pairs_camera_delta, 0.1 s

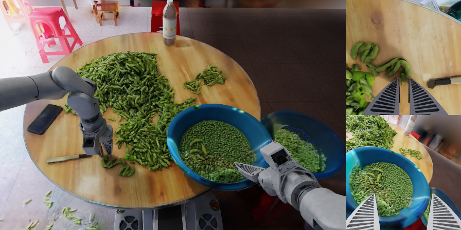R 253 122 676, -6 -17 98, 86 -51 -3, 119. L -274 158 903, -3 64 77, -100 1 -5, 21. Camera 825, 3 -63 -77

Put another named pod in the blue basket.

L: position x=+1 y=+0 z=+4 rotation rx=+0.3 ry=+0.1 rz=-0.1 grip=+1
